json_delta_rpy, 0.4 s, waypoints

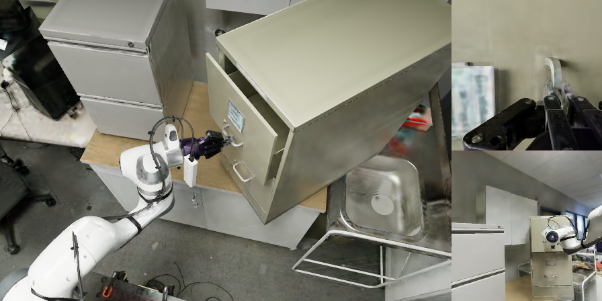R 640 -280 534, 59 -80 -14, -9 11 -99, 11. Camera 96 -424 1420, 49 14 -86, 28 -96 0

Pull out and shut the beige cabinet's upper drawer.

{"arm": {"position": {"x": 40.6, "y": -32.4, "z": 0.0}, "rotation": {"roll": -0.3, "pitch": -0.2, "yaw": 1.2}, "grip": 0.00}}
